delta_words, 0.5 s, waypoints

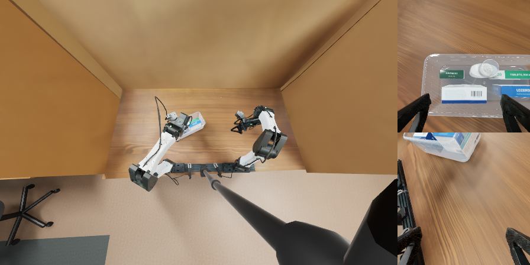R 267 771 306, -72 69 1, 45 46 76, 92. L -151 725 294, -26 83 50, 89 1 46, 79. Camera 922, 0 95 32, 100 0 0

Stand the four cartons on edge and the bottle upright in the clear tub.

R right 0 tipaway 0 open 1 L right 1 up 2 away 2 tipaway 0 open 1
